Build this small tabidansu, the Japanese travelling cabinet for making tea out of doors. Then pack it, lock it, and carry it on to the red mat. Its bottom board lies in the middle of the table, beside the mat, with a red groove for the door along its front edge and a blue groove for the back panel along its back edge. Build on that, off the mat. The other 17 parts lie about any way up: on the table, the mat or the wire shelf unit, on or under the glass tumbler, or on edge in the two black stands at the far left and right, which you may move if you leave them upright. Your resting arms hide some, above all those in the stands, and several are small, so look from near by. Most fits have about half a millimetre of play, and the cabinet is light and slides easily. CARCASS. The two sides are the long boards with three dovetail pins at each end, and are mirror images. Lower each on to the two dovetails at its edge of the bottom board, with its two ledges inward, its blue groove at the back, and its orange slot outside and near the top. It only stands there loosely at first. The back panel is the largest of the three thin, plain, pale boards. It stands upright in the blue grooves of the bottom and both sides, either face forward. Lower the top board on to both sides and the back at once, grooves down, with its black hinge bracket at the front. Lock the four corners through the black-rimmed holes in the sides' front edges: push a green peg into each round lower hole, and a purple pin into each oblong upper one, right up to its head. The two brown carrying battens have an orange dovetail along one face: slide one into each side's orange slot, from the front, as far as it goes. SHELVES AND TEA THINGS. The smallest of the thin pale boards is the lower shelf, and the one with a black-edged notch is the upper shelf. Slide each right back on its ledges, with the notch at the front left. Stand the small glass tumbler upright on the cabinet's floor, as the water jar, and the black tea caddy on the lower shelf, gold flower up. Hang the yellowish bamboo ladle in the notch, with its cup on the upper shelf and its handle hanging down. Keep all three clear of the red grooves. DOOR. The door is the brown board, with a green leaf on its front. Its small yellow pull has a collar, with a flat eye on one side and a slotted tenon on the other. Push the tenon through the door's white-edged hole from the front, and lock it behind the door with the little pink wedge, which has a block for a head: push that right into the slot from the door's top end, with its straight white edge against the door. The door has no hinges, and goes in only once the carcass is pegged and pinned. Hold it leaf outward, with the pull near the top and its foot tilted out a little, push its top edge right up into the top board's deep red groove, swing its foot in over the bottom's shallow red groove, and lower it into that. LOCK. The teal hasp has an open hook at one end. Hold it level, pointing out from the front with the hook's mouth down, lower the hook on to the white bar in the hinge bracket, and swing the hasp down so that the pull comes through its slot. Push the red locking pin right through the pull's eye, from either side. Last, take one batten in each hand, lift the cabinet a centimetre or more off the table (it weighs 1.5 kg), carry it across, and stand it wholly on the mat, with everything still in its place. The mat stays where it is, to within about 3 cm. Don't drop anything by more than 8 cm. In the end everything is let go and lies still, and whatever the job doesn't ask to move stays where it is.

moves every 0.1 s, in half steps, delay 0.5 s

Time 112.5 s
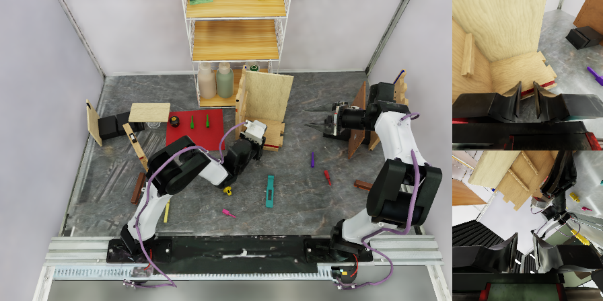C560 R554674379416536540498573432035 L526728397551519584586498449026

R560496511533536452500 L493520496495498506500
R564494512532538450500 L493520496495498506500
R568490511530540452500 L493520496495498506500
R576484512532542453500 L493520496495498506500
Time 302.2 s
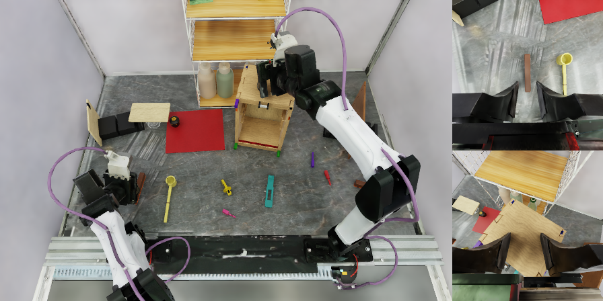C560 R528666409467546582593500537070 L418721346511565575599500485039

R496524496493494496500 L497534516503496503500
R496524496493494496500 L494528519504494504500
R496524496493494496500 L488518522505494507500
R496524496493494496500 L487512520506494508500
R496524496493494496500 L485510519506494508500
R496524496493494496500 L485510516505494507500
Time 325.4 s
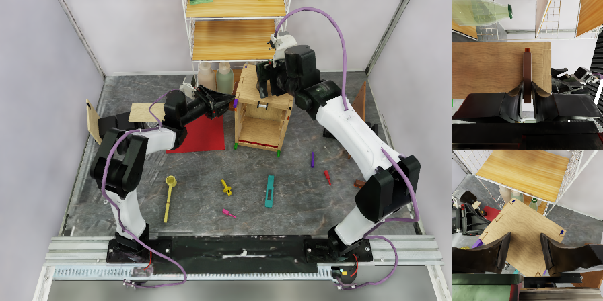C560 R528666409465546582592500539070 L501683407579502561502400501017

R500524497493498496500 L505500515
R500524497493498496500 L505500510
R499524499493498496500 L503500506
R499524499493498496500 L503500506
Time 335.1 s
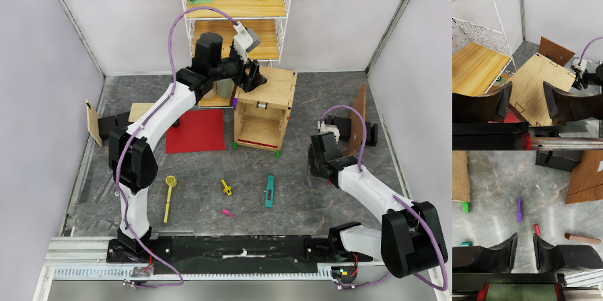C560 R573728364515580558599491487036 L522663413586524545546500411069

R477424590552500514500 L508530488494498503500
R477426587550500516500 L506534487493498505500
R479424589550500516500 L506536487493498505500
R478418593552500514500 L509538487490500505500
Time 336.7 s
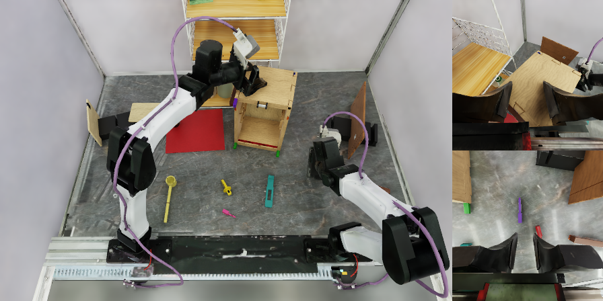C560 R572727367512574566599496486036 L522665413586520547547503412069

R497496506 L502534491489502506500
L501534493489502506500
L502534491489502506500
L502534491489502506500
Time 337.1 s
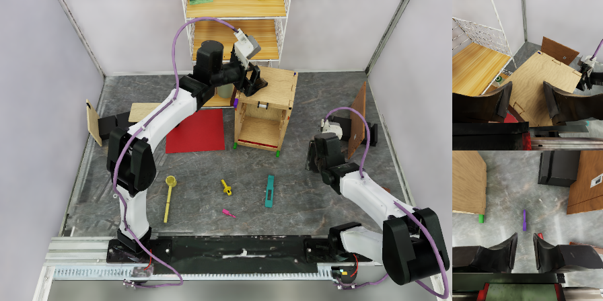C560 R571723371511569572599500486036 L523665413586520548548504412069

R501504499 L501534493489502506500
R501504499 L502534491489502506500
R503504497 L502534491489502506500
R501504499 L502534491489502506500
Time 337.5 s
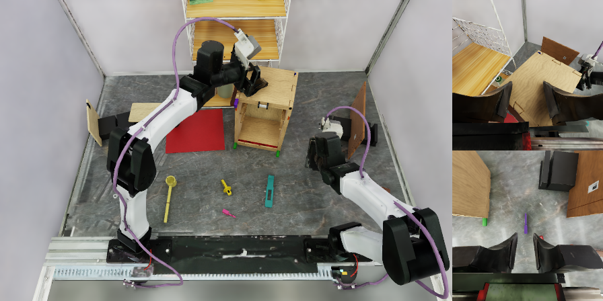C560 R571722372510568573599501485036 L523665413585520548548504412069

R503502497 L502534491489502506500
L501534493489502506500
L501534493489502506500
L502534491489502506500
R501506499 L502534491489502506500
R501512501 L502534491489502506500
R500526503 L501534493489502506500
R500536506 L502534491489502506500
R502542507 L502534491489502506500
R503546503 L502534491489502506500
R503544500 L501534493489502506500
R503536500 L501534493489502506500
R504530498 L501534493489502506500
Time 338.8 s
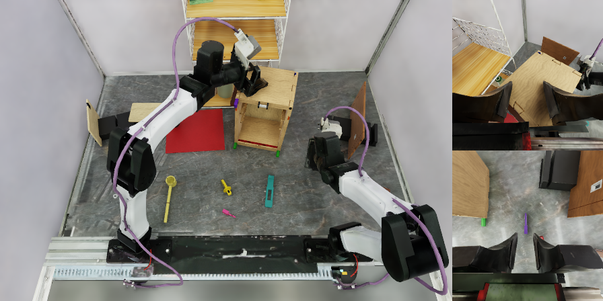C560 R571724373510568572599500486036 L523665413585520548548504412069

R506528497 L502534491489502506500
R507528495 L501534493489502506500
R508530494 L502534491489502506500
R507528493 L501534493489502506500
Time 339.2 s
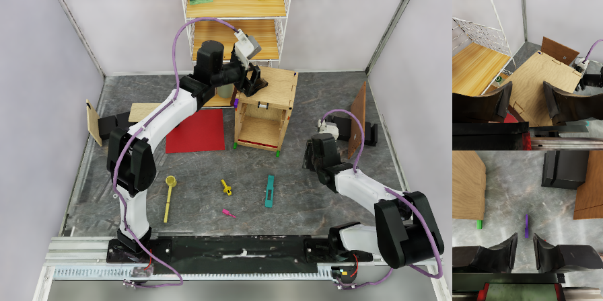C560 R570730375510568572599500486036 L523665413585520548548504412069

R505524491 L502534491489502506500
R504520490 L502534491489502506500
R505518488 L502534491489502506500
R505518486 L501534493489502506500
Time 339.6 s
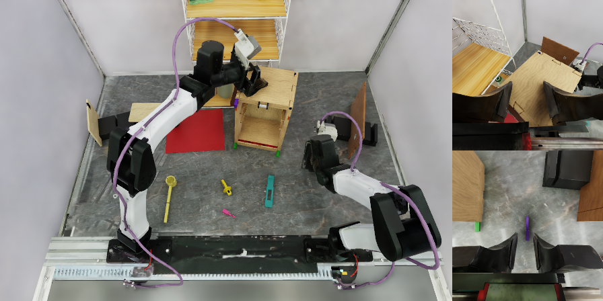C560 R570732376511568573599500485036 L523665413585520548548504412069

R506518484 L502534491489502506500
R506520484 L501534493489502506500
R505516486 L501534493489502506500
R501508493 L501532493489502506500
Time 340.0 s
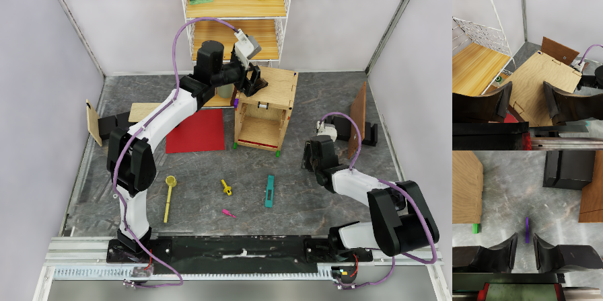C560 R570732377511567574599501485036 L523665413585520548548504412069

L501534493489502506500
L502534491489502506500
L501534493489502506500
L501534493489502506500
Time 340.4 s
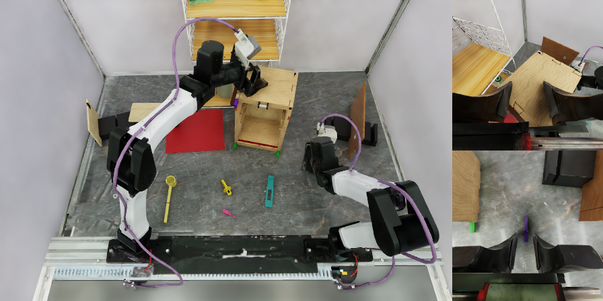C560 R571734375511568573599500485036 L523665413585520548548504412069

L502534491489502506500
L502534491489502506500
R499502499499502501464 L501534493489502506500
R499502499499502501464 L501534493489502506500
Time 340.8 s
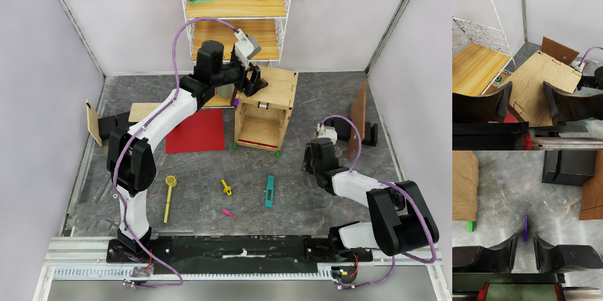C560 R571734375511568573599500485036 L523665413585520548548504412069

R500502497499502501477 L501534493489502506500
R500502497499502501492 L501532493489502506500
R500502497500502500492 L501534493489502506500
R500502497500502500492 L501534493489502506500
L501534493489502506500
L501534493489502506500
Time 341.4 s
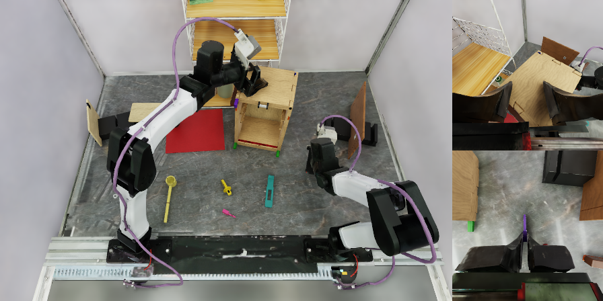C560 R571734375511568573599500486009 L523665413585520548548504412069

L501534493489502506500
L502534491489502506500
R503502497 L501534493489502506500
R503502497 L501534493489502506500
R503502497 L501534493489502506500
R503502497 L501534493489502506500
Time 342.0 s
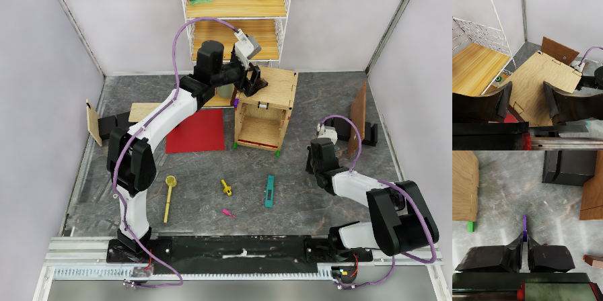C560 R571734375511567573599500485009 L523665413585520548548504412069

R503502497 L501534493489502506500
R503502497 L501534493489502506500
R503502497 L502534491489502506500
R503502497 L502534491489502506500
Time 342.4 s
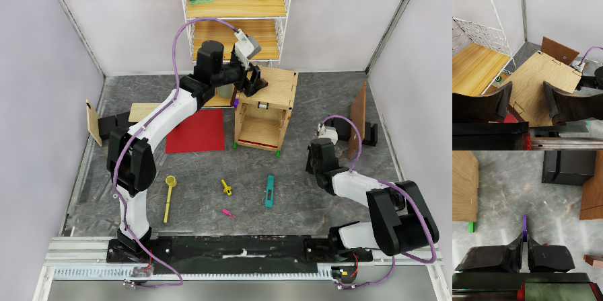C560 R571734375511567573599501484009 L523665413585520548548504412069

R503502497 L501534493489502506500
R503496497 L501532493489502506500
R503490497 L501534493489502506500
R500476497 L501532493489502506500
R496460499497502500492 L501534493489502506500
R487438502499506501492 L501534493489502506500
R476416511500508503492 L501534493489502506500
R463398517503512506492 L501534493489502506500
R457394515503516506492 L501532493489502506500
R449394502502516504492 L501534493489502506500
R446394494500514503492 L501534493489502506500
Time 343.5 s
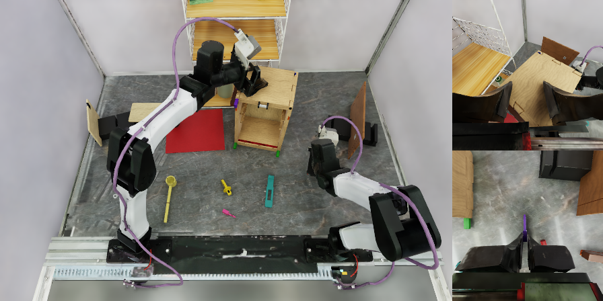C560 R572734371513571569599498483009 L523665413585520548548504412069

R441386490501512501492 L501532493489502506500
R440378489504510501492 L501534493489502506500
R438374485506508500492 L501534493489502506500
R440376480506506497492 L501534493489502506500
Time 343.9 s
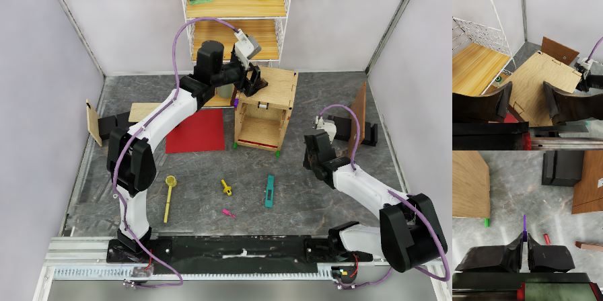C560 R565721372515571569598499480009 L523665413585520548548504412069

R444378476504506496492 L501534493489502506500
R448376474506506497492 L501534493489502506500
R458378478504508498492 L501534493489502506500
R466382480506510500492 L501534493489502506500
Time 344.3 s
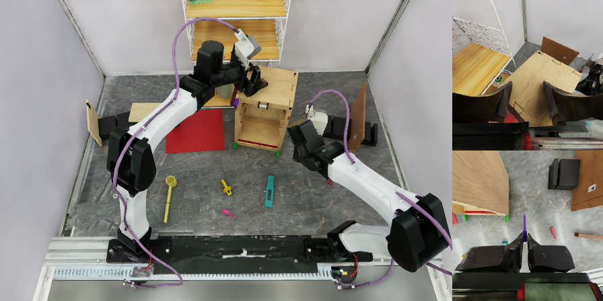C560 R554704371515570569598499480009 L523665413585520548548504412069

R478400494504510498492 L501534493489502506500
R489416503504510498492 L501534493489502506500
R502444515504508498492 L501534493489502506500
R507460522504506498492 L501534493489502506500
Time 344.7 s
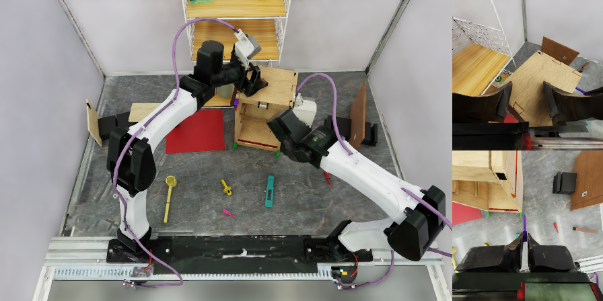C560 R542687367514569571598499482009 L523665413585520548548504412069

R510470525504504501492 L501534493489502506500
R506470527506504503492 L501532493489502506500
R504470528506502503492 L501534493489502506500
R500472527506500503492 L501534493489502506500
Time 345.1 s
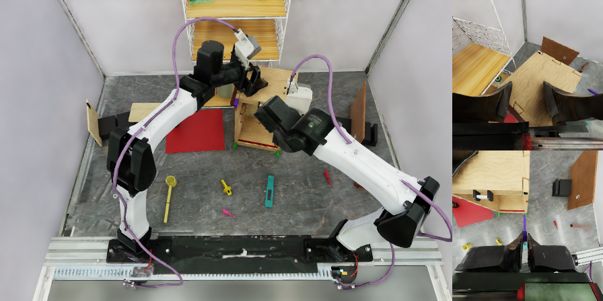C560 R538675367516568571598499479009 L523665413585520548548504412069

R499474528506498503492 L501532493489502506500
R497474527507498504492 L501534493489502506500
R493474526507498507492 L501534493489502506500
R488472522509498508492 L501534493489502506500
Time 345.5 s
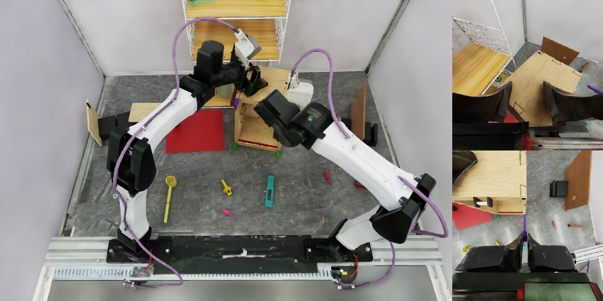C560 R539674369518569570597498477009 L523665413585520548548504412069

R487472520509498508492 L501534493489502506500
R485472519508496510492 L501534493489502506500
R485472519508496510492 L501534493489502506500
R485472519508498510492 L502534491489502506500
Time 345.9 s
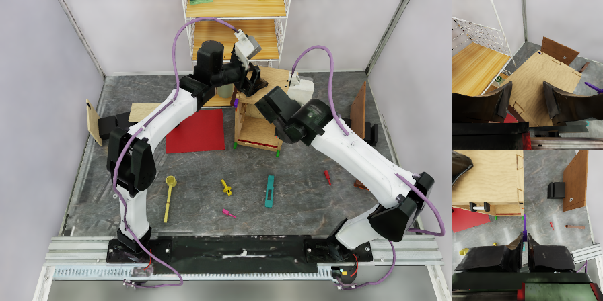C560 R541675371520569570597495476009 L523665413585520548548504412069

R485476516506498508492 L501534493489502506500
R489486509503498506492 L501534493489502506500
R494496503 L501534493489502506500
L501534493489502506500
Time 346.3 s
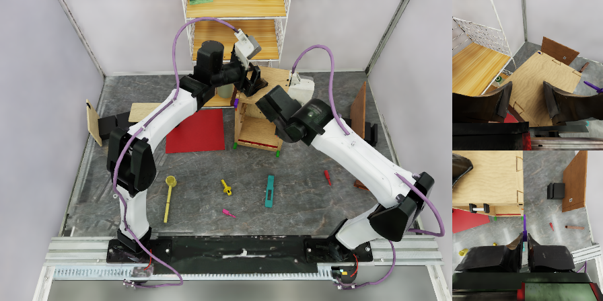C560 R541674371520568570597495476009 L523665413585520548548504412069

L501534493489502506500
L501534493489502506500
L501534493489502506500
L501532493489502506500
